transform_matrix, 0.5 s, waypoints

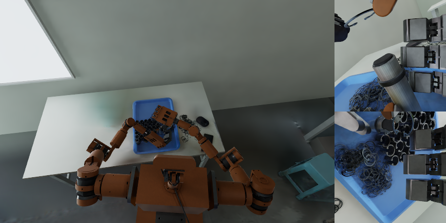R 541 107 175, 11 -11 -99, -97 -24 -9, 34, tips -132 -55 130, -138 -98 127, -109 -120 126, -87 -145 113. L 540 106 66, 98 -18 -11, -15 -97 20, 25, tips -135 63 126, -130 103 123, -96 118 121, -72 141 109. Camera -166 12 1399, 56 4 -83, 6 -100 0
right matrix: 0.225 -0.968 0.114 0.541 -0.965 -0.238 -0.109 0.107 0.132 -0.086 -0.988 0.175; gripper: 0.034; thumb: -0.132 -0.055 0.130; index: -0.138 -0.098 0.127; middle: -0.109 -0.120 0.126; ring: -0.087 -0.145 0.113
left matrix: 0.141 -0.153 0.978 0.540 0.177 -0.968 -0.177 0.106 0.974 0.198 -0.109 0.066; gripper: 0.025; thumb: -0.135 0.063 0.126; index: -0.130 0.103 0.123; middle: -0.096 0.118 0.121; ring: -0.072 0.141 0.109

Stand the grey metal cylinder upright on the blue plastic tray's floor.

right matrix: 0.228 -0.968 0.107 0.541 -0.965 -0.239 -0.106 0.108 0.129 -0.079 -0.989 0.169; gripper: 0.033; thumb: -0.132 -0.054 0.130; middle: -0.109 -0.121 0.126
left gripper: 0.024; thumb: -0.134 0.062 0.126; index: -0.131 0.103 0.124; ring: -0.072 0.142 0.109
